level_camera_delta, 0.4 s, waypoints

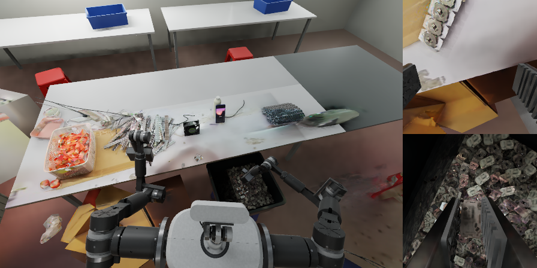R 340 1293 638, -23 94 24, 74 0 68, 17. L -347 1077 623, 1 100 -2, 100 -1 -6, 80. Camera 1163, 1 78 63, 100 -2 0

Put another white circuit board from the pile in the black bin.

R532594448493504493494 L500500500
